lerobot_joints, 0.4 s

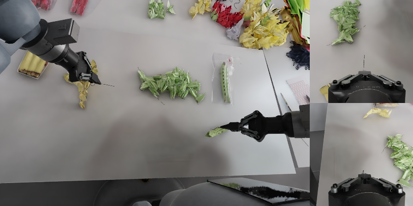R joints -106 20 57 130 30 -22 -52, 268 -169 134, 15 66 -73, 98 -21 1, 0. L joints -6 -22 45 -93 -25 13 73, 427 230 114, -5 -52 -85, -100 9 1, 0. Camera 135 204 715, 34 -23 -91, -7 -97 22
{"right_j1.pos": -105.7, "right_j2.pos": 19.6, "right_j3.pos": 56.6, "right_j4.pos": 130.1, "right_j5.pos": 29.7, "right_j6.pos": -22.1, "right_j7.pos": -52.0, "right_grip.pos": 0, "left_j1.pos": -6.1, "left_j2.pos": -22.1, "left_j3.pos": 44.5, "left_j4.pos": -93.3, "left_j5.pos": -24.8, "left_j6.pos": 13.2, "left_j7.pos": 73.3, "left_grip.pos": 0}

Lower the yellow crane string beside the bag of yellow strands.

{"right_j1.pos": -110.0, "right_j2.pos": 27.4, "right_j3.pos": 76.4, "right_j4.pos": 128.4, "right_j5.pos": 31.3, "right_j6.pos": -25.9, "right_j7.pos": -65.6, "right_grip.pos": 0, "left_j1.pos": -9.1, "left_j2.pos": -17.5, "left_j3.pos": 41.7, "left_j4.pos": -94.3, "left_j5.pos": -28.4, "left_j6.pos": 18.5, "left_j7.pos": 74.9, "left_grip.pos": 0}
